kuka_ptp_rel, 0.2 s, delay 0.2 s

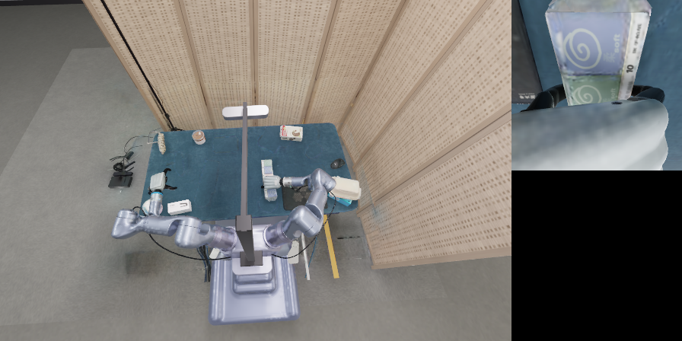R joints 52 -91 -6 -49 -131 62 -7, 367 -137 33, 26 1 -97, -5 100 -1, 65, tips 1 87 128, -10 140 145, -18 87 88, -34 86 78, -51 86 70. L joints -13 -64 -4 -87 74 73 -16, 372 443 176, 42 -48 -77, 90 30 30, 99, tips -8 73 136, 0 158 140, 15 85 91, 30 85 78, 46 87 67. Camera -184 -21 1300, 46 -2 -89, -5 -100 0

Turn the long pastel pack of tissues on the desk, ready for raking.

R: PTP_REL {A1 -1.07, A2 1.61, A3 4.97, A4 -9.62, A5 6.58, A6 -9.71, A7 -6.54}
R: GRIP(19.7)
